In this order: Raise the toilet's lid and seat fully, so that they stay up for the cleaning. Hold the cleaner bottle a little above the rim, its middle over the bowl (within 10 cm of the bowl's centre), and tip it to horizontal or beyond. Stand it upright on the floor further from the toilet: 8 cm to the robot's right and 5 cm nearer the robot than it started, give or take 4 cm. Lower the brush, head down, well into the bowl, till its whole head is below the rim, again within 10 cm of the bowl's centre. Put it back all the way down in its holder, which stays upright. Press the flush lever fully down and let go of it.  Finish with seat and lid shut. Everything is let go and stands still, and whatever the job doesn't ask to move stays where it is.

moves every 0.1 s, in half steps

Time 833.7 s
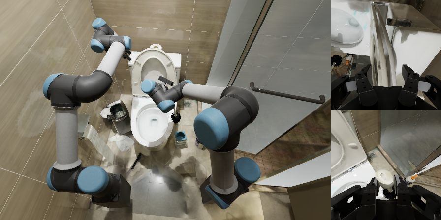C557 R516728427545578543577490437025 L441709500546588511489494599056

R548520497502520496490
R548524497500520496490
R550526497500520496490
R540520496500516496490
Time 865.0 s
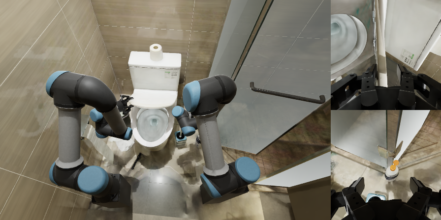C557 R562793412552583520536500407080 L448746426554549568495421561038

L500542466514500501500
L500542466514500501500
L500542466514500501500
L500542466514500501500
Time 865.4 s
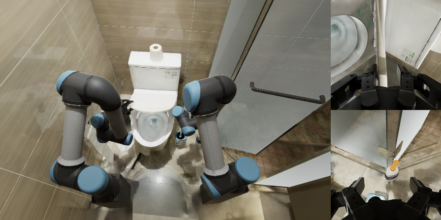C557 R562793412552583520536500407080 L448750422554545571495417556038

L500540468512500501500
L500540470514500503500
L500542470514500503500
L500544472514500503500
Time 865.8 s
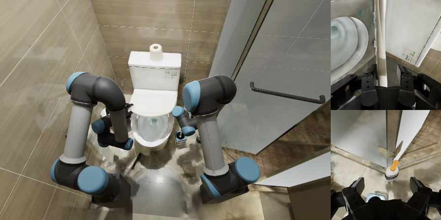C557 R562793412552583520536500407080 L448755419554541574495414551038

L500544472514500501500
L500546472514500501500
L500546472514500501500
L500546472514500501500
